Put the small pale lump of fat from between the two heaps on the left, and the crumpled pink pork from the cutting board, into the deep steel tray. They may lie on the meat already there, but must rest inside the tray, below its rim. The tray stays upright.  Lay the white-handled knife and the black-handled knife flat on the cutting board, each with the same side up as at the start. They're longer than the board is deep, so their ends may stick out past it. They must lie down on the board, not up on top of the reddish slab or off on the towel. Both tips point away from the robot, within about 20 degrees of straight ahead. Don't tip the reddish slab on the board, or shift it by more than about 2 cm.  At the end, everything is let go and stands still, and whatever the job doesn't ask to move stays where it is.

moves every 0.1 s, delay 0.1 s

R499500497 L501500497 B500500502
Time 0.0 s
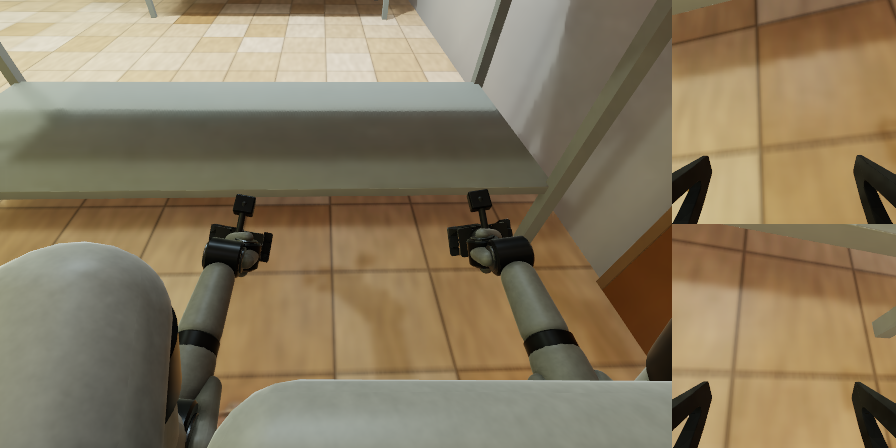C547 R586655385513562577598478501089e575606266 L447660382490567573598519496089e455606265

R497502492499500502500 L501500493499500498500
R494502482498501504500 L504499484499499496500
R491508471496501506500 L505501476498499495500
R488510460495501507500 L507502465497498494500
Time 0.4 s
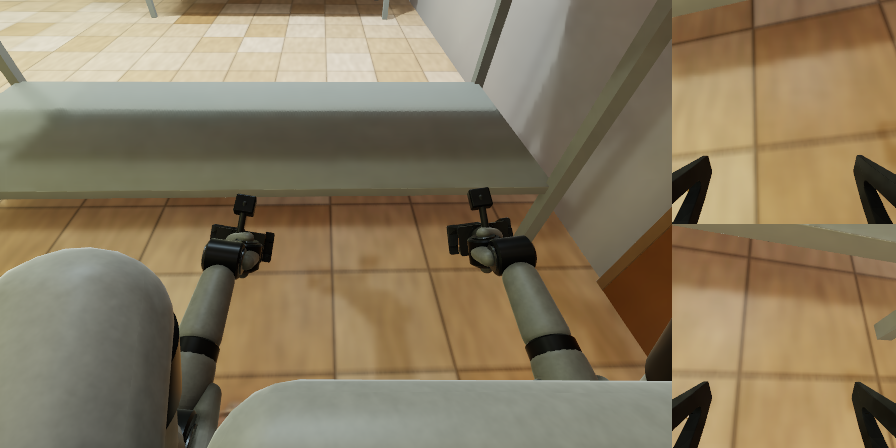C547 R584653383511562578598481501089e575607262 L449658380492567574599516496090e455607261

R487510453495501508500 L508502457497498493500
R486509452495501509500 L509501457497498493500
R486510453494502509500e488510462 L508502458497498493500e511510463
R489508461495502507500e487507469 L507501466497498494500e512507470
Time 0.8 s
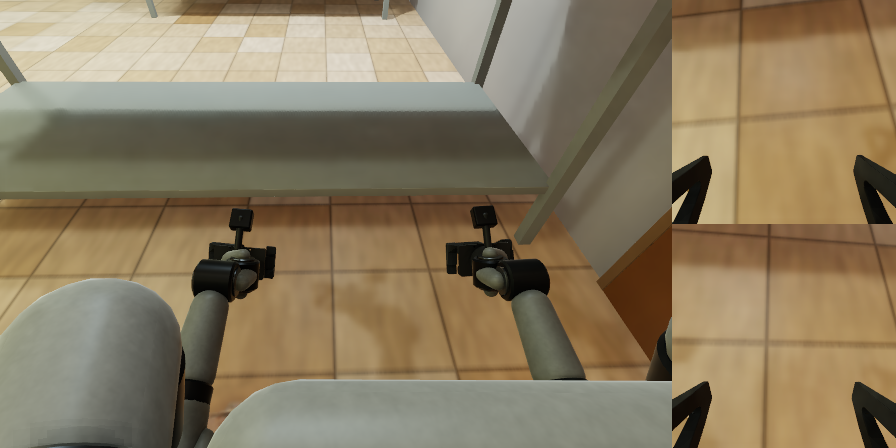C547 R579654367505566575600491501089e574611249 L453656365497569573600507498090e456611248

R489507469496501506500 L508502472497498495500
R492506479497500505500 L507502481498499496500
R494505485497500504500 L503502487499500497500
R497504491498500502500 L500503493
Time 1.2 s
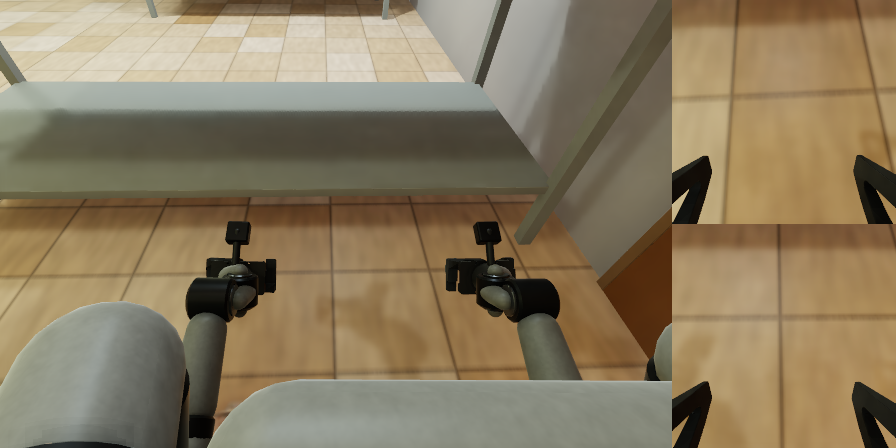C547 R576655357501569573600497501089e572613241 L455655356498570572600502500090e459613240

R498504494 L500503496
R499504496 L501502498
R499503497 L501502498
R499503497 L501502498
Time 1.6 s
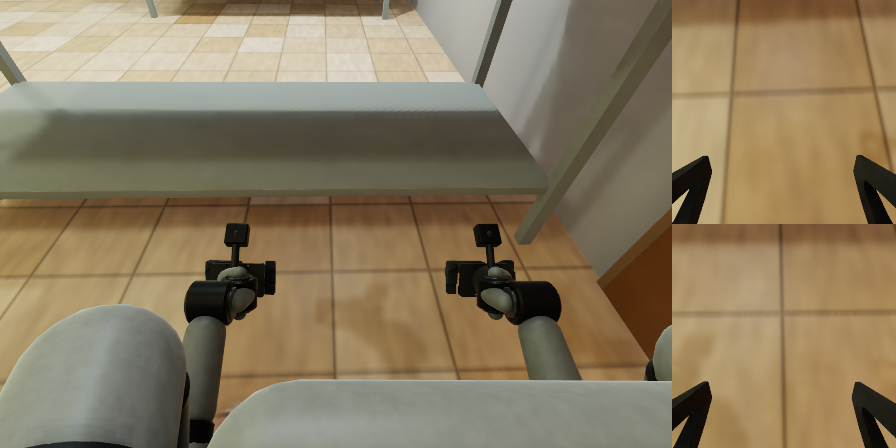C547 R575655356501569572600498501089e571613240 L455655356499570572600502500090e460613239

R499503497 L500502498
R499503497
R499501498
hold
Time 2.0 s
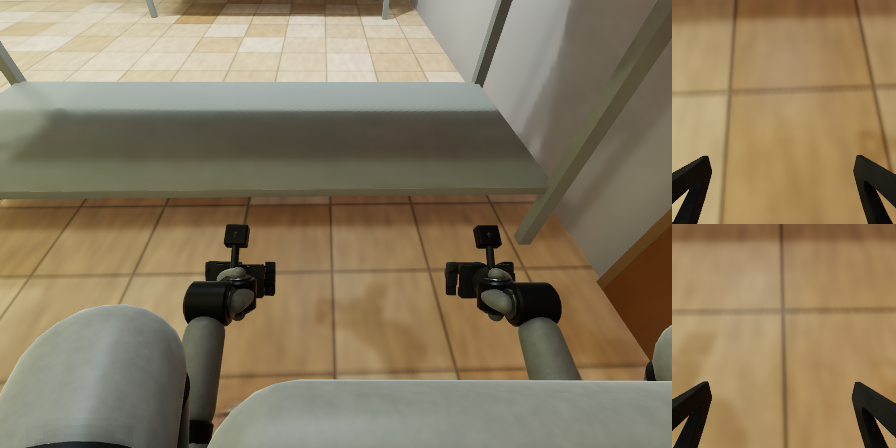C547 R575656356501569572600498501089e571613239 L455656355499570571600501500090e460613239

hold
hold
R500494499e499493501 L500493500e501493500
R500487500e499486501 L500486500e501486500
R500480500e499480501 L500479500e501480501
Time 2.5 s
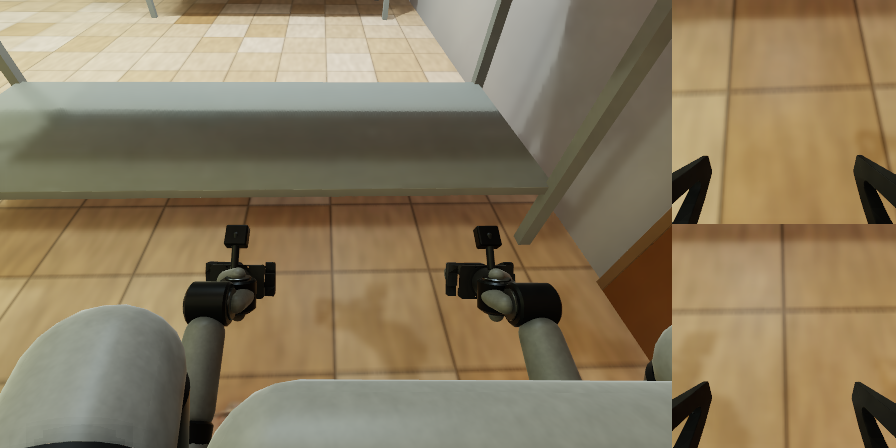C547 R575656355500570572600499501089e571613239 L455656355500571571600501500090e460613239

R500477501e499478502 L499477501e500478501
R500477501e500478502 L499476501e500478501
R500477501e500478502 L499477501e500478501
R501477501e500477501 L499477501e500477501
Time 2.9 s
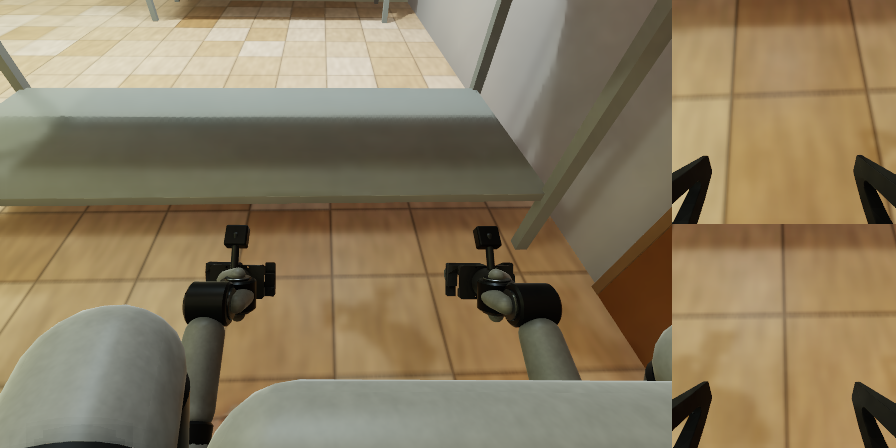C547 R575656355500570572600499501089e571613239 L455656355500571571600501500090e460613239

R501476501e500477502 L499477501e501477501
R501476501e500477501 L499477501e501477501
R501477501e500478501 L500477501e500478501
R501477501e500478502 L500477501e500477501
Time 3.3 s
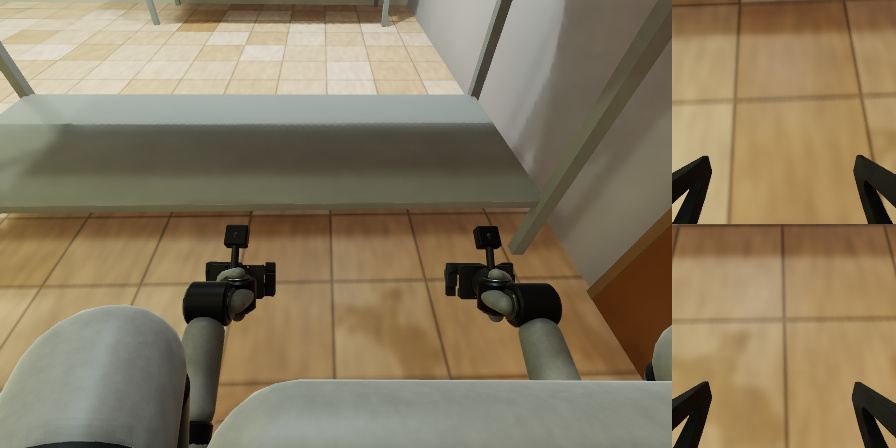C547 R575656355500570572600499501089e571613239 L455656355500571571600500500090e460613239

R501477501e500477502 L499477501e500477501
R501476501e499477501 L499477501e501477501
R501476501e499477502 L499477501e501477501
R500477501e500478501 L499477501e500478501
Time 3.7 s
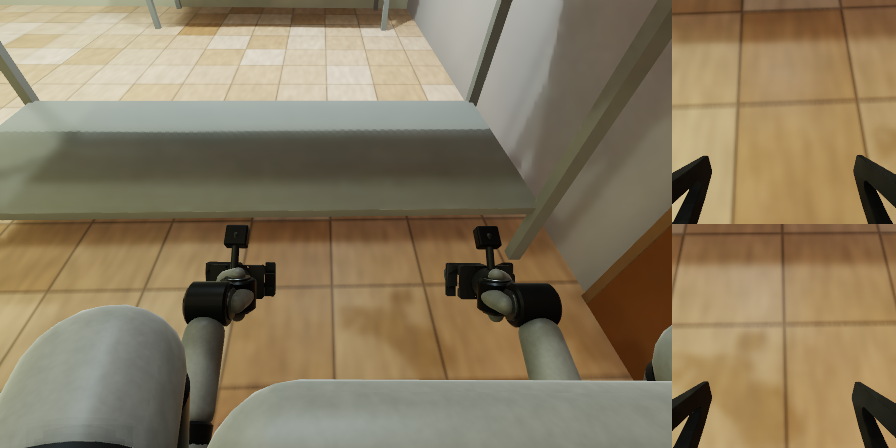C547 R575656355500570572600499501089e571613239 L455656355500571571600500500090e460613239

R500477501e500478502 L500477501e500478501
R501477501e500478501 L499477501e500478501
R501477501e500477501 L499477501e501477501
R501476501e500477501 L499477501e501477501
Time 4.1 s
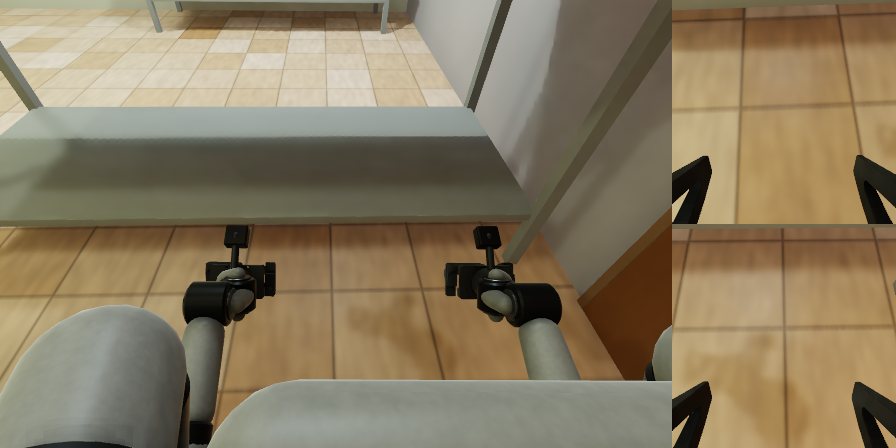C547 R575656355500570572600499501089e571613239 L455656355500571571600500500090e460613239

R501476501e500477501 L499477501e500477501
R501476501e500477501 L500477501e500477501
R501477501e500477501 L499477501e501477501
R501477501e500477501 L499477501e501478501
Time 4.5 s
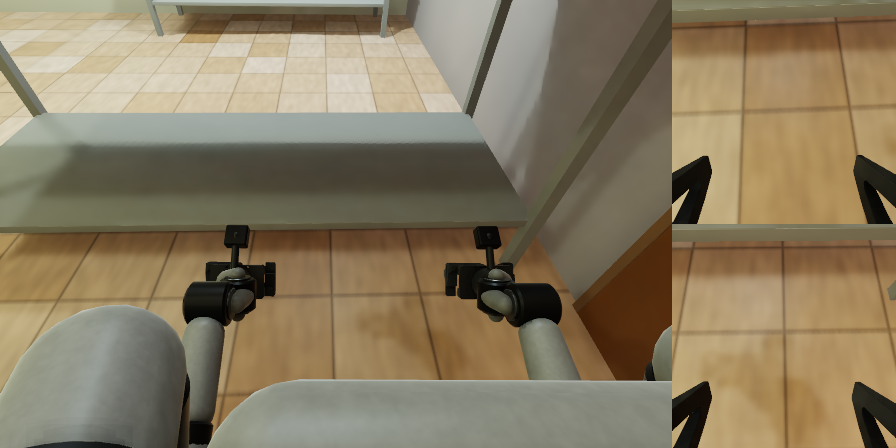C547 R575656355500570572600499501089e571613239 L455656355500571571600500500090e460613239

R501477501e500478501 L499477501e500478501
R501477501e500478501 L500477501e500478501
R501477500e500477501 L499477501e500477501
R501477500e499477501 L499477501e501477501
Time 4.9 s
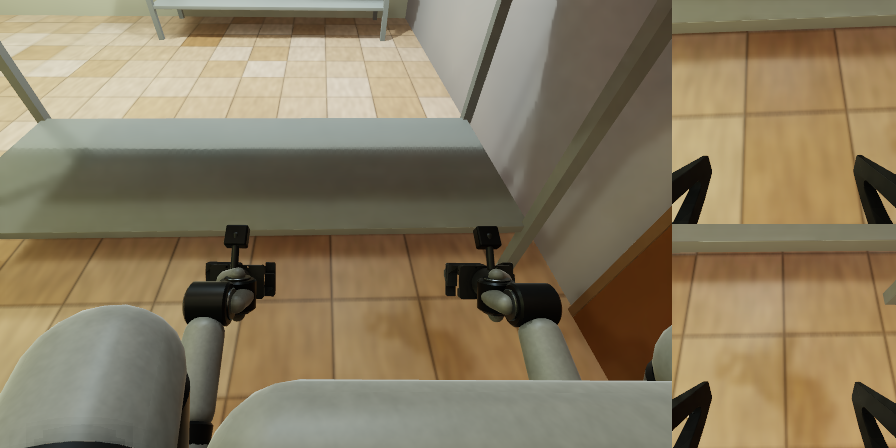C547 R575656355500570572600499501089e571613239 L455656355500571571600500500090e460613239

R501477500e500477501 L499477501e501477501
R501477501e500477501 L500477501e500478501
R501477501e500478501 L500477501e500478501
R501477501e500478501 L499477501e500478501
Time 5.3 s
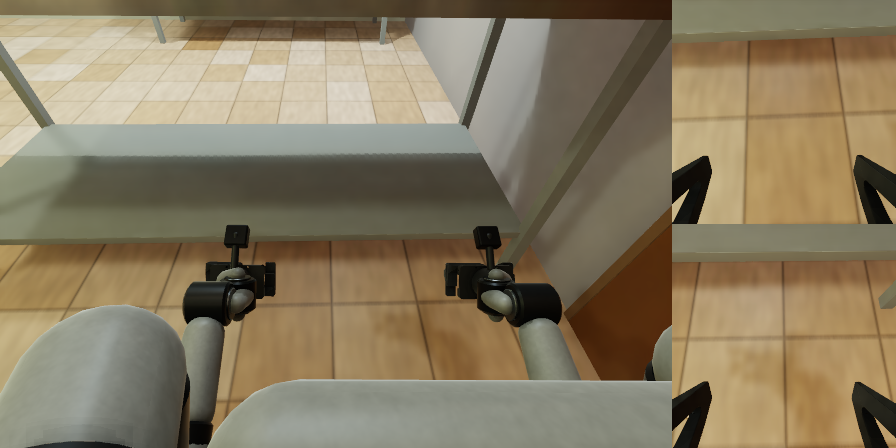C547 R575656355500570572600499501089e571613239 L455656355500571571600500500090e460613239

R501477500e500477501 L499477501e501477501
R501477500e500477501 L499476501e501477501
R501477500e500477501 L499477501e500477501
R501477501e500477501 L500477501e500477501
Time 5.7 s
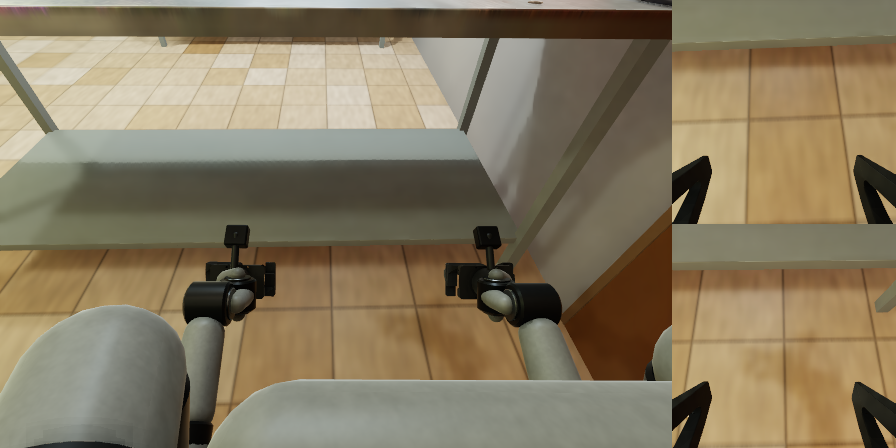C547 R575656355500570572600499501089e571613239 L455656355500571571600500500090e460613239

R501477501e500477501 L499477501e500477501
R500477501e500477501 L499477501e501478501
R500477501e500478501 L499477501e501478501
R500477500e500478501 L500477501e500478501
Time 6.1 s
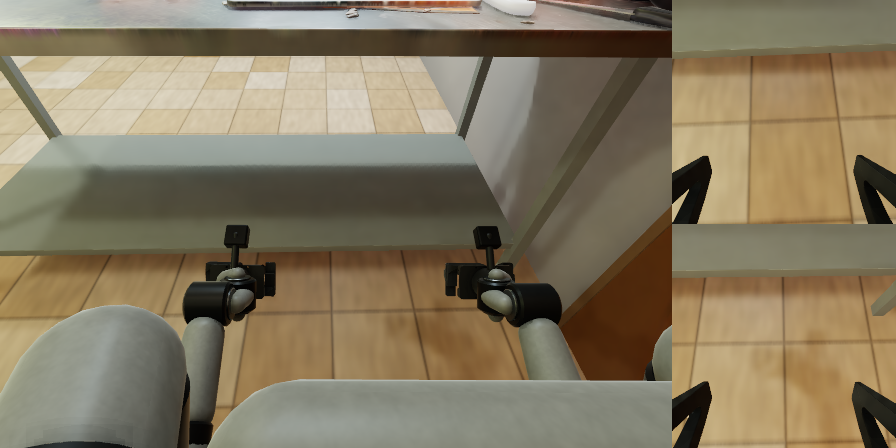C547 R575656355500570572600499501089e571613239 L455656355500571571600500500090e460613239

R500477500e499477501 L500477501e500477501
R500477500e499477501 L499477501e500477501
R500476501e500477501 L499477501e501477501
R500483501e500484501 L499483501e501484501
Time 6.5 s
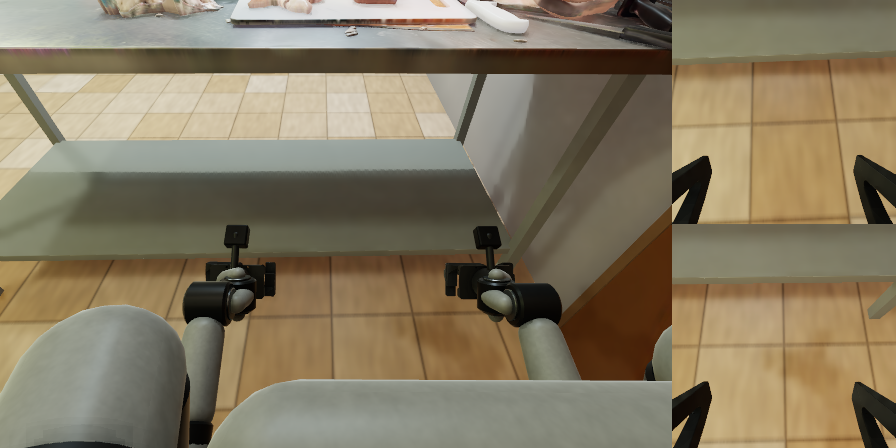C547 R575656355500570572600499501089e571614239 L455656355500571571600500500090e460613239

R500491500e500491501 L499490501e500491501
R500496500e500496501 L499496501e500496501
R500497501e500498501 L499498501e501498501
R500497501e500498501 L499498501e501498501
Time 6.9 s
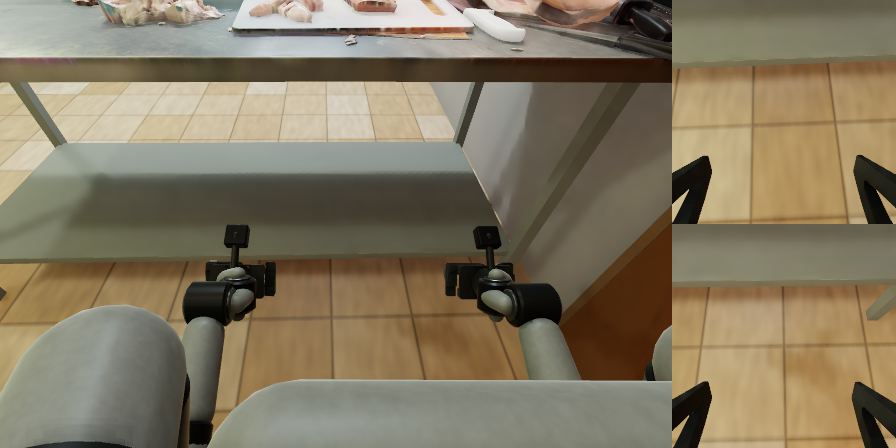C547 R575656355500570572600499501089e571613239 L455656355500571571600500500090e460613239

R500498500e500498501 Le500498501
hold
R501498501
R501498501
hold
hold
hold
hold
R500498500
R500498500
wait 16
R500491500e499492501 L500491500e501492500
R500484500e499485501 L500484500e501485500
R500479500e500479501 L500480500e500479500
R499477501e500478501 L499478500e500478500
R500476501e500477501 L500477500e500477500
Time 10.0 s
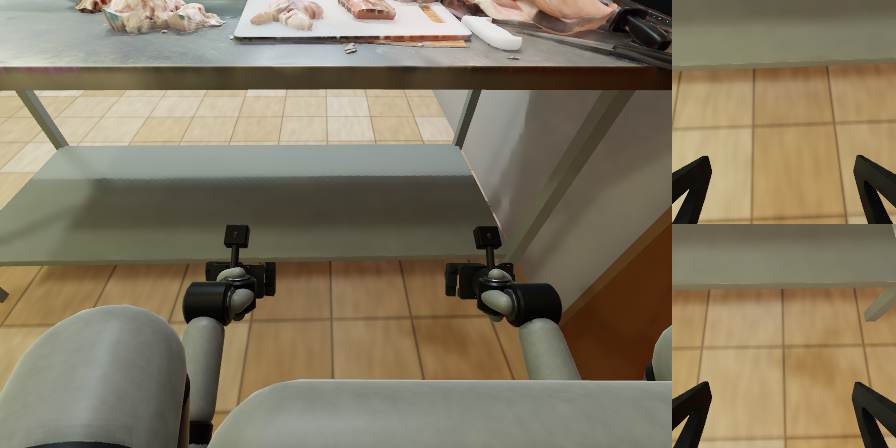C547 R575656355500570572600499501089e571613239 L455656355500571571600500500090e460613239

R500477500e500477501 L500478500e500477500
R500477500e500477501 L500478499e500477500
R501478500e500478501 L500477499e500478500
R501477500e500478501 L500477500e500478501
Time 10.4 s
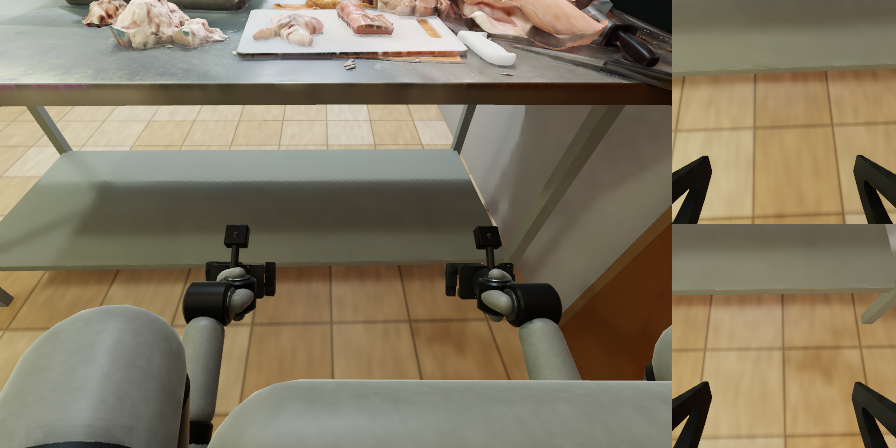C547 R575656355500570572600499501089e571613239 L455656355500571571600500500090e460613239

R500477500e499477501 L500477500e500477501
R500477500e500477501 L500477500e500477501
R500477500e500477501 L500477500e500477501
R500477500e500477501 L500477500e500477501
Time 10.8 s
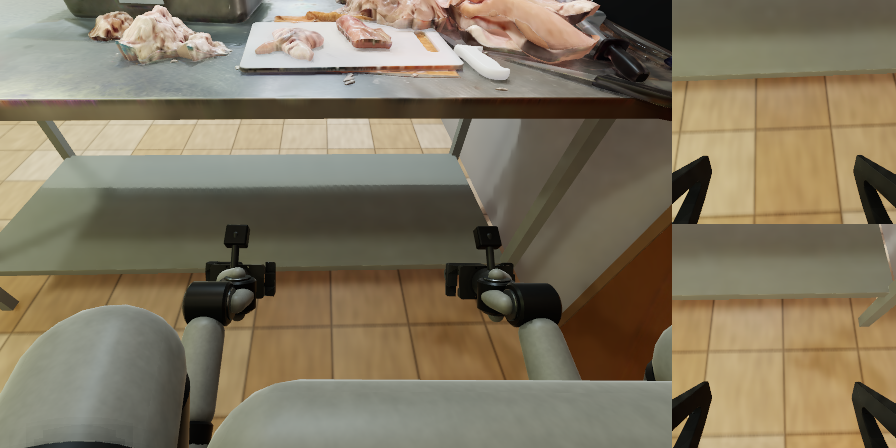C547 R575656355500570572600499501089e571613239 L455656355500571571600500500090e460613239

R500477500e500477501 L500477500e501477501
R500477500e500477501 L500477500e501477501
R500478500e500478501 L500478500e500478501
R500478500e499478501 L500478500e500478501
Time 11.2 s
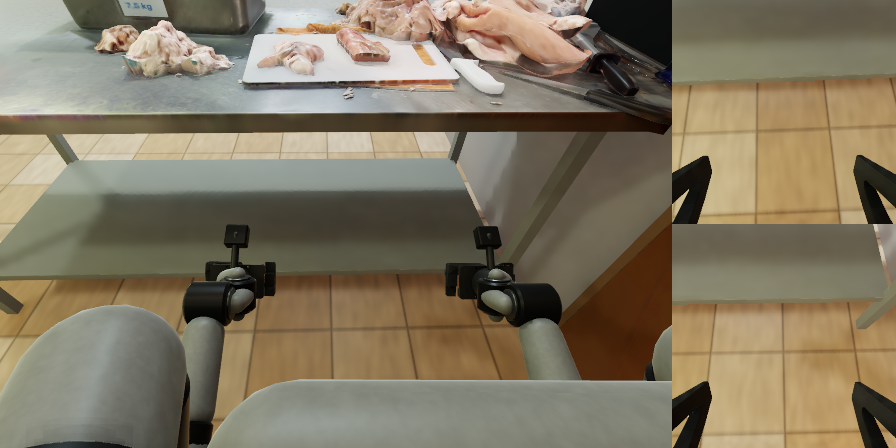C547 R575656355500570572600499501089e571613239 L455656355500571571600501500090e460613239

R500478500e500478501 L500478500e500478501
R500477500e500477501 L500477500e500477501
R500477500e500477501 L500477500e500477501
R500477500e500477501 L500477500e500477501
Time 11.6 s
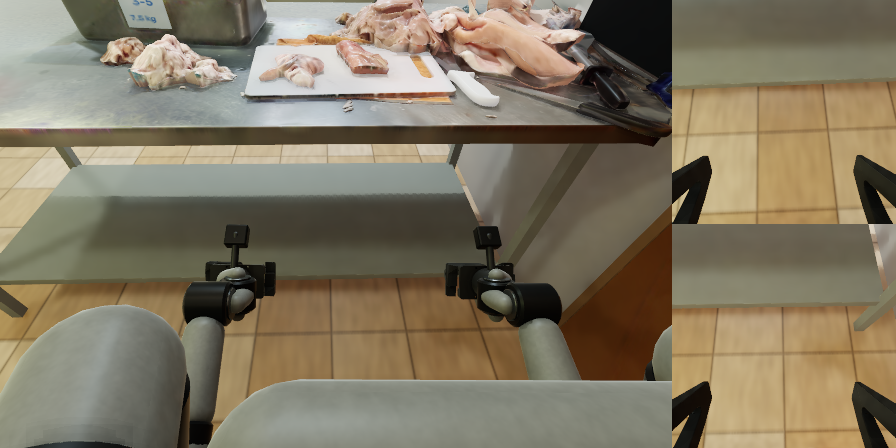C547 R575656355500570572600499501089e571613239 L455656355500571571600501500090e460613239

R500477500e500477501 L500477500e500477501
R500477500e500477501 L500477500e500477501
R500477500e500477501 L500478500e500477501
R501477500e500478501 L500478500e500478501
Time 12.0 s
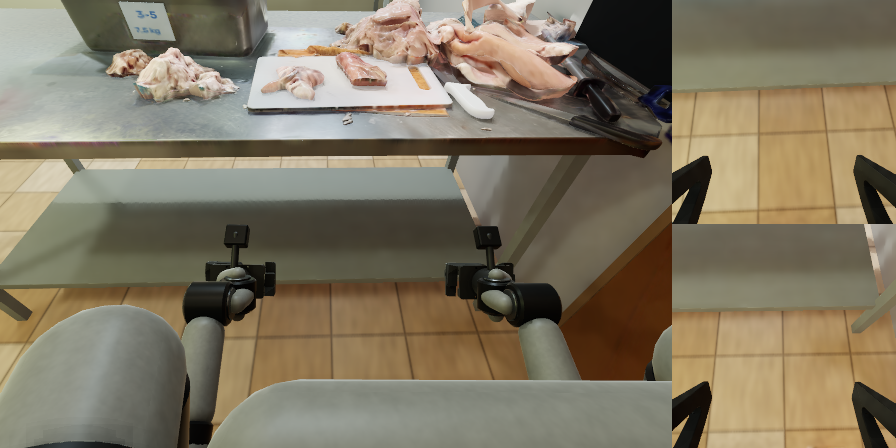C547 R575656355500570572600499501089e571613239 L455656355500571571600501500090e460613239

R501477500e499478501 L500477500e500478501
R500477500e499478501 L500477500e500477501
R499477500e500477501 L500477500e500477501
R499477500e500477501 L500477500e500477501
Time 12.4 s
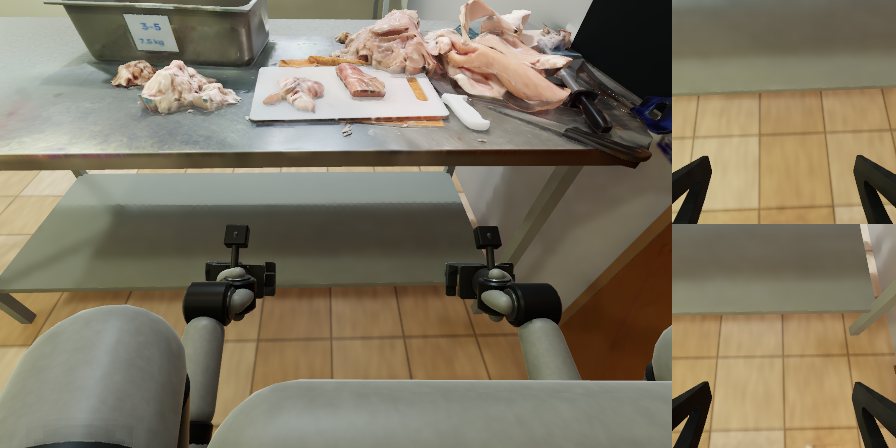C547 R575656355500570572600499501089e571613239 L455656355500571571600501500090e460613239

R500477500e500477501 L500477500e500477501
R500477500e500477501 L500478500e500477501
R500477500e500477501 L500478500e500477501
R500477500e500478501 L500477500e501478501
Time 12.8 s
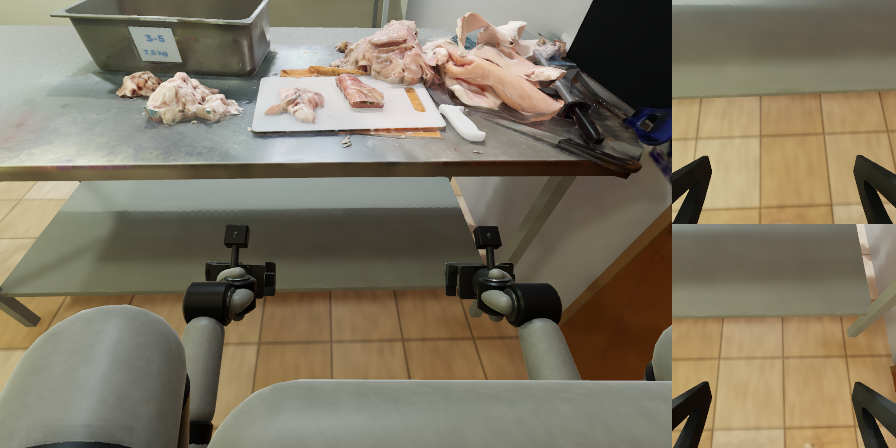C547 R575656355500570572600499501089e571613239 L455656355500571571600501500090e460613239

R500477500e500478501 L500477500e501478501
R500478500e500478501 L500478500e500477501
R501477500e500477501 L500477500e500477501
R501477500e500477501 L500477500e500477501
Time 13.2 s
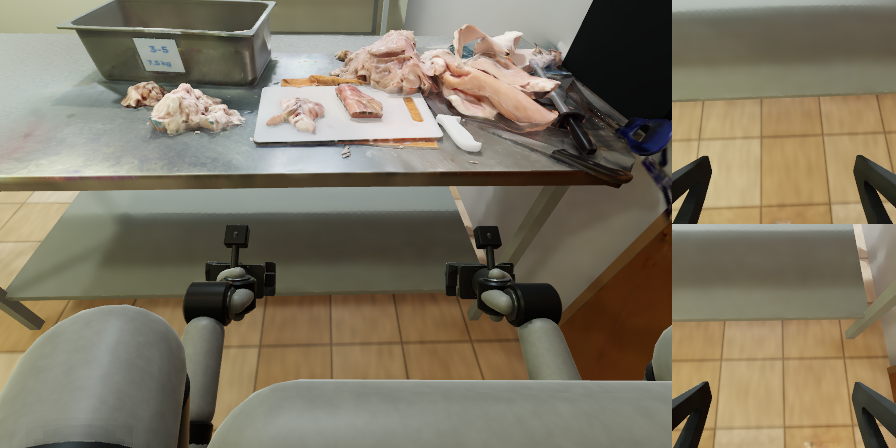C547 R575656355500570572600499501089e571613239 L455656355500571571600501500090e460613239

R500478500e500477501 L500477500e500477501
R500478500e499477501 L500477500e500477501
R500477500e499478501 L500477500e500477501
R499477500e500478501 L500477500e500478501
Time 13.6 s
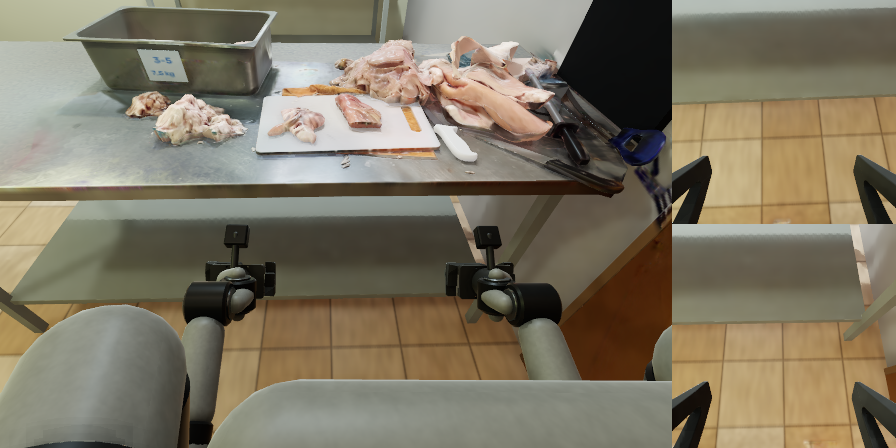C547 R575656355500570572600499501089e571613239 L455656355500571571600501500090e460613239

R499478500e500478501 L500478500e500478501
R500483500e500483501 L500483500e500483501
R500490500e500489501 L500489501e500489501
R500496500e499494501 L500495500e501494501
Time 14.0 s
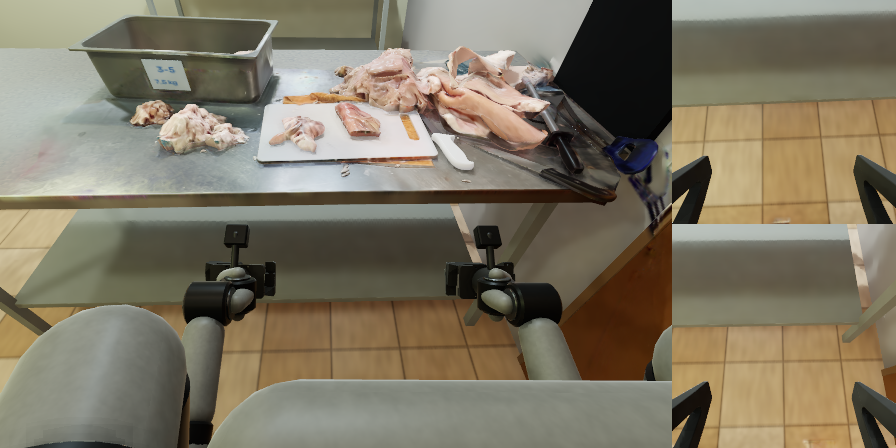C547 R575655355500570572600499501089e571613239 L455655355500570571600501499090e460613239

Re499496501 L500498499e501496500
Re499496501 Le501496500
Re500496501 L500498500e500496501
L500498500
hold
hold
L500498500
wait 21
R508486503493494494500 L496485502493506506500
R517474507487487488500 L492472505487513512500
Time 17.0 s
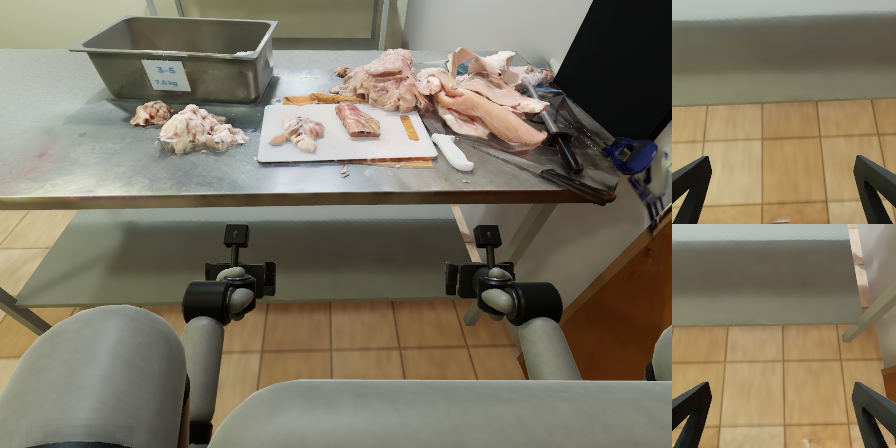C547 R576656355500572569600498501089e573612241 L455656354500573568600501499090e457612240

R522459517487482486491 L489457514488518515500
R521459517487481487491 L490456514487520514500
R520465512485480488490 L488463509485520513495
R523468511484480488495 L487462510486520512495
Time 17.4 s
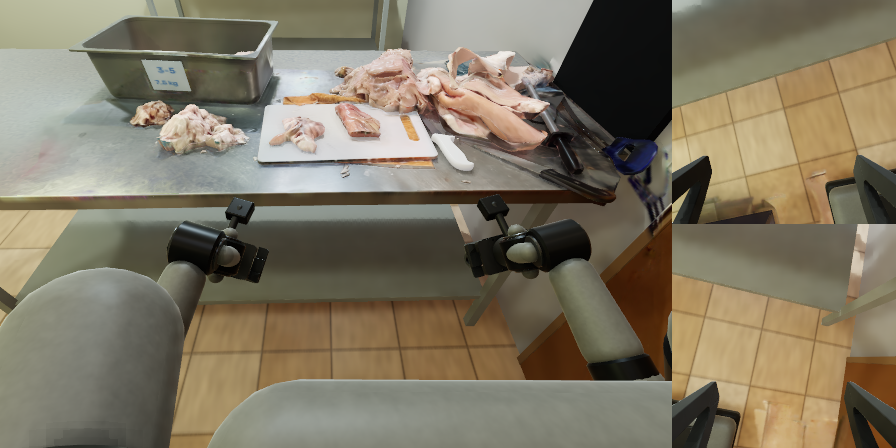C547 R583643359500584554595484526079e592600255 L451643356500585552595516473088e440601253

R526466511485480489492 L485463509485520511500
R527463512485479490495 L484463508485520511500
R528462512486479491492 L480459510486520510500
R529459515487479492495 L480458511487520508500e481401532
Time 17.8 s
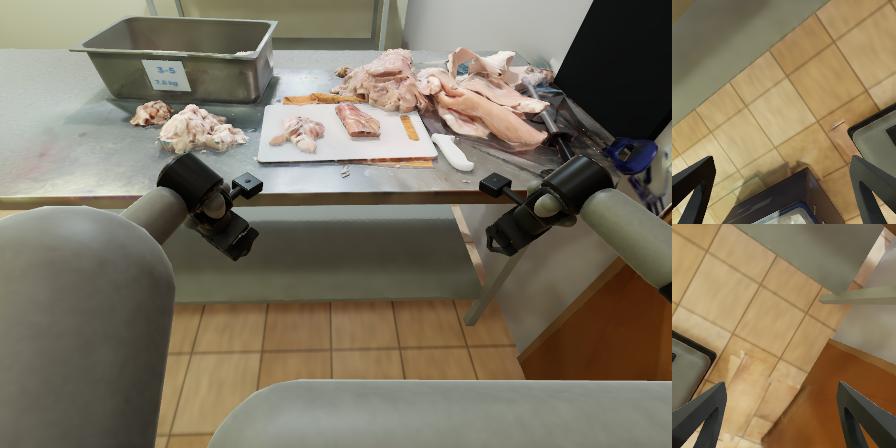C547 R590633361498595531581483556068e609573270 L449631358501595531580518442084e423575269

R530456517487479493492e503424524 L480455514488521507495e495408525
R528456516487479494495 L481451516488521506495
R525456516488478496492 L484451516488522504495
R522460514487477498495 L488454514488522502500
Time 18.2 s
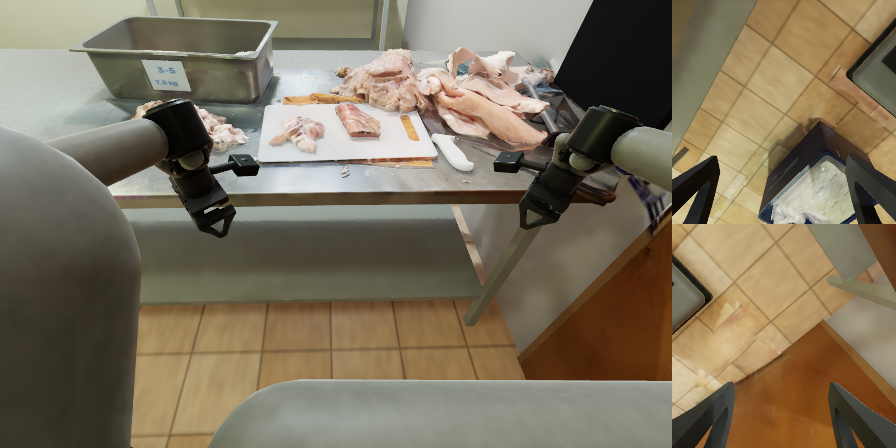C547 R602619365500599510559492580058e611547279 L443618360500600509557507418079e420544279

R509478508491486500500 L494473509493513501500
R498493502497495500500 L499490505498504501500
R494504498 L502500500
R496505497 L501503498
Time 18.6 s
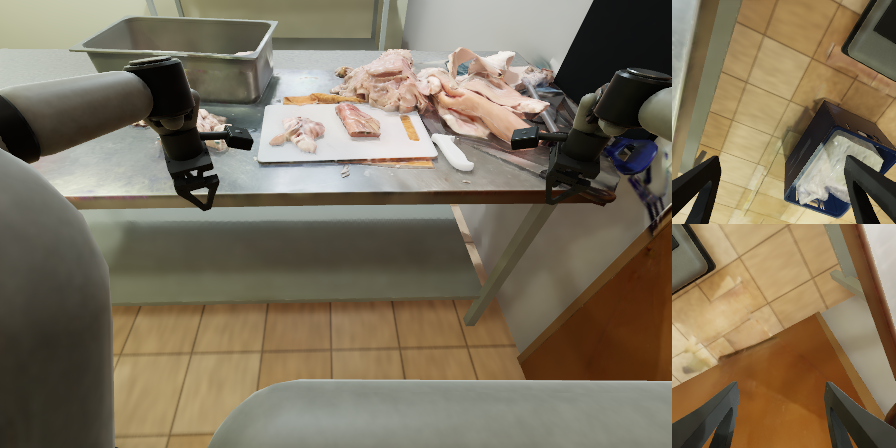C547 R607610369501600502547498588054e609540282 L440608364499600502544502410077e422535281

R498504497 L500502499
R497504497
R498503497
R499501499
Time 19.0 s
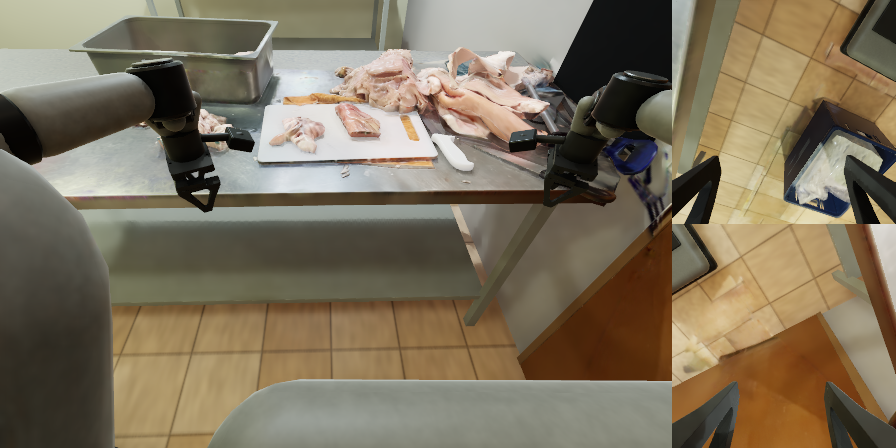C547 R607611368500600502546498589054e609540282 L440608363499600501544501410077e422535281

hold
hold
hold
hold
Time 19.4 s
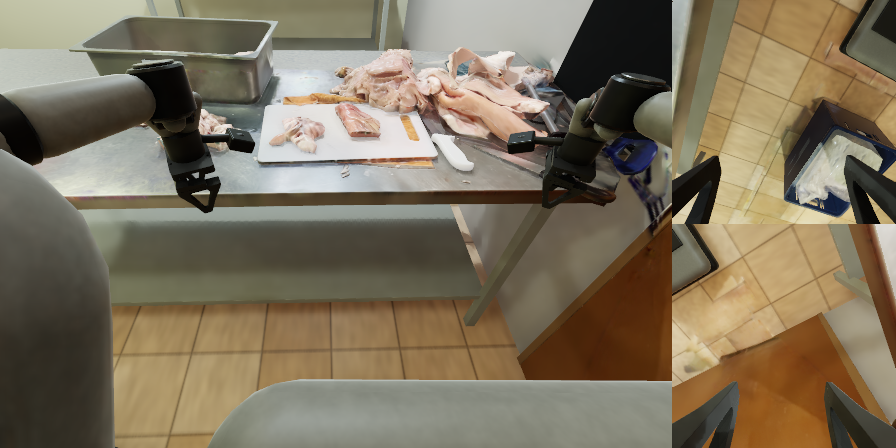C547 R606611368500600501546499589054e609541282 L441609363499600501544501410077e423535282

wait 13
B505501496
B510501493
B514502490
B518502489
L500498500 B519503488
L500498500 B519503488
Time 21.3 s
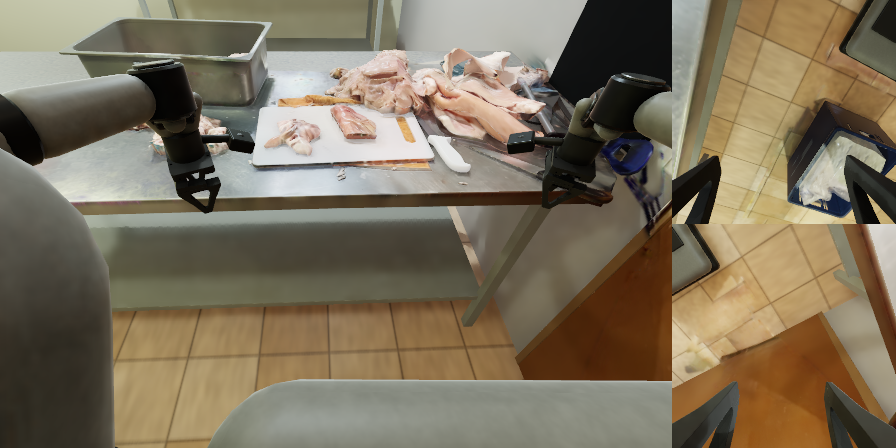C547 R606611368500600501546499589054e609541282 L441609363499600501544501410077e423535282

B519503488
B519503489
B519503489
B519503489
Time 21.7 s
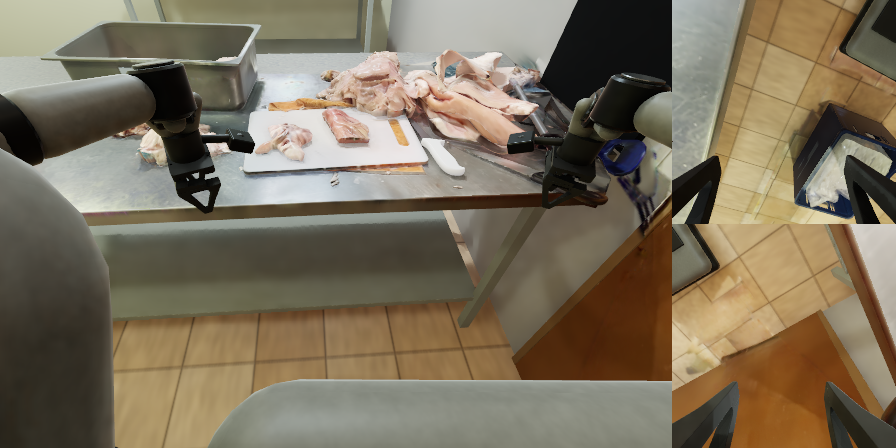C547 R606611368500600501546499589054e609541282 L441609363499600501544501410077e423535282

B520503489
B520503488
B520503488
B519503488
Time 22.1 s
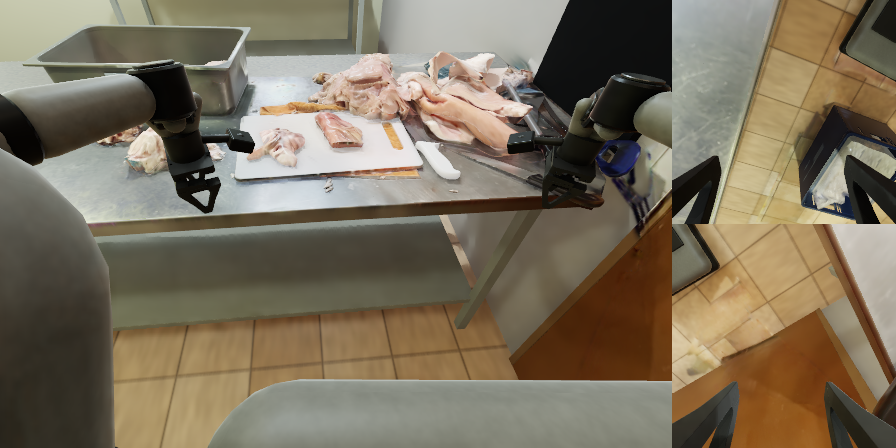C547 R606611368500600501546499589054e609541282 L441609363499600501544501410077e423535281

B519503489
B519503489
B519503489
B519504488
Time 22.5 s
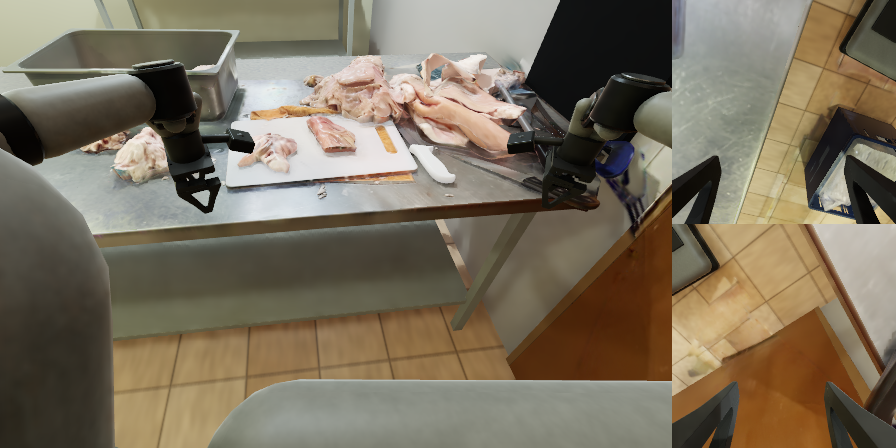C547 R606611368500600501546499589054e609541282 L441609363499600501544501410077e423535282

B519504488
B519504488
B519503489
B519503489
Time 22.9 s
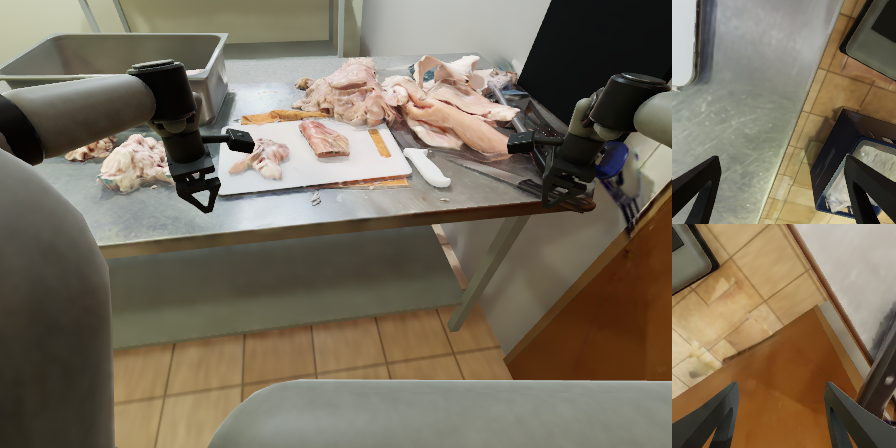C547 R606611368500600501546499589054e609541282 L441609363499600501544501410077e423535282

B519503488
B519503488
B519503488
B519503489
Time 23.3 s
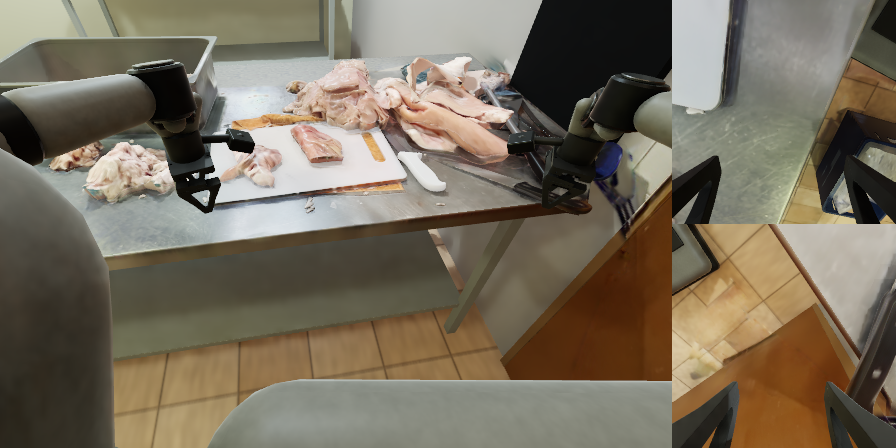C547 R606611368500600501546499589054e609541282 L441609363499600501544501410077e423535282

B519503489
B519503489
B519504489
B518505489
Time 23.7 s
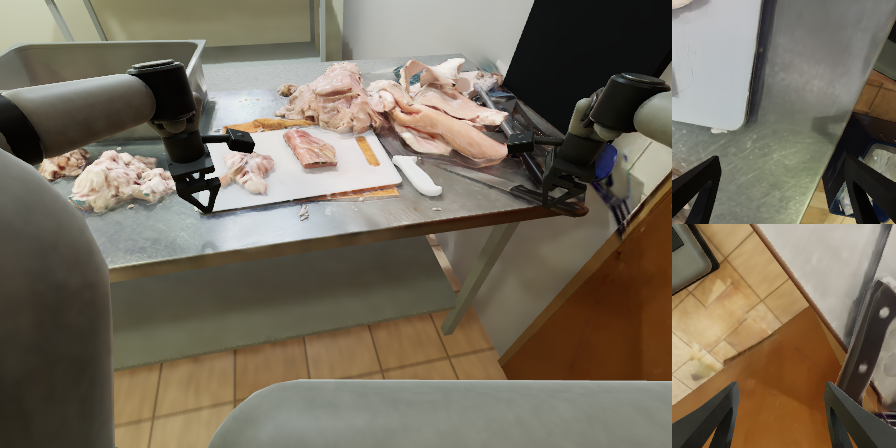C547 R606611368500600501546499589054e609541282 L441609363499600501544501410077e423535282

B518507489
B517508489
B517509489
B517509489
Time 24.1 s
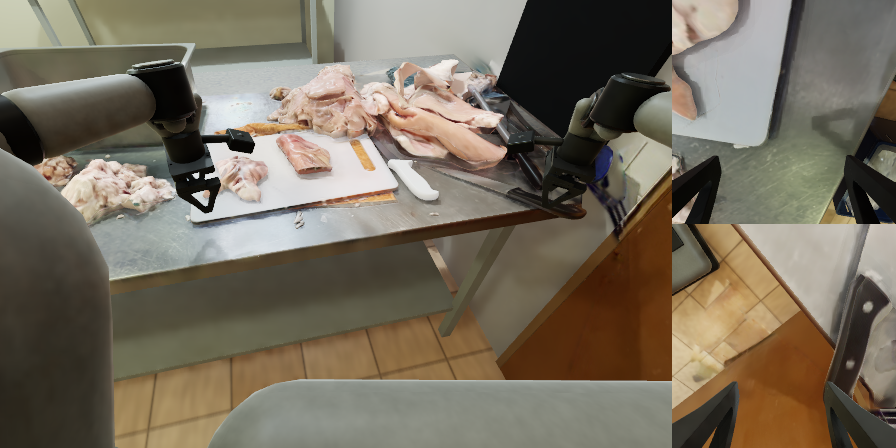C547 R606611368500600501546499589054e609541282 L441609363499600501544501410077e423535282

B517509489
B517509488
B517509488
B517509489
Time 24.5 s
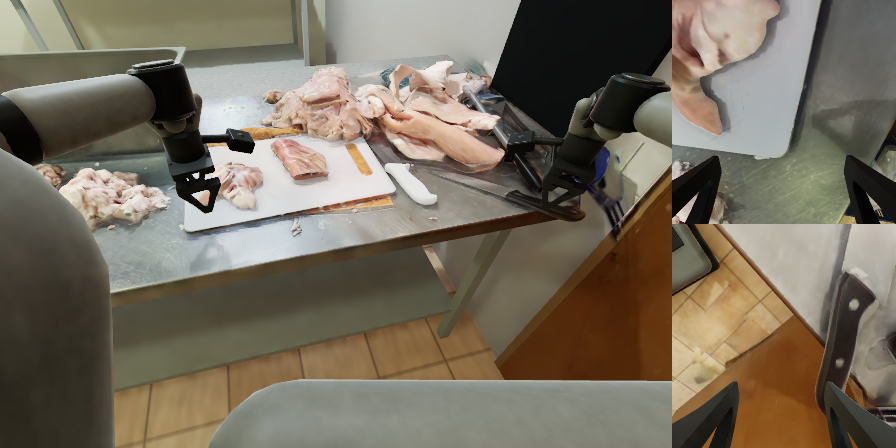C547 R606611368500600501546499589054e609541282 L441609363499600501544501410077e423535281

B517509489
B517509489
B517509489
B517510489
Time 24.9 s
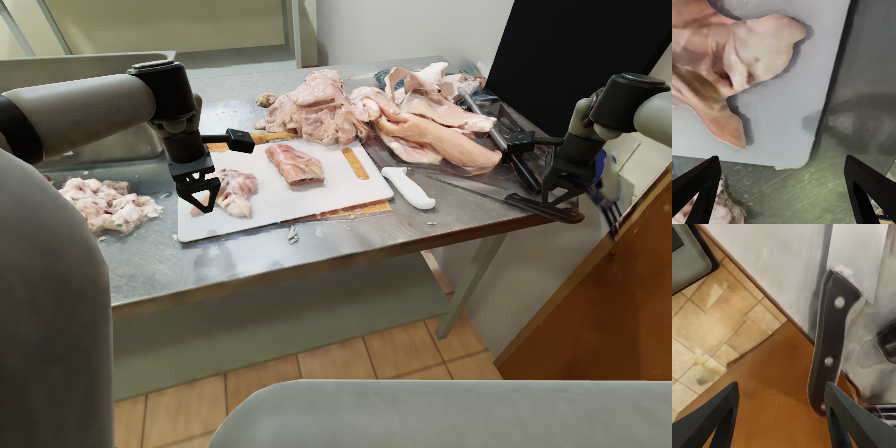C547 R606611368500600501546499589054e609541282 L441609363499600501544501410077e423535282

B517510489
B517510489
B517509489
B517509489
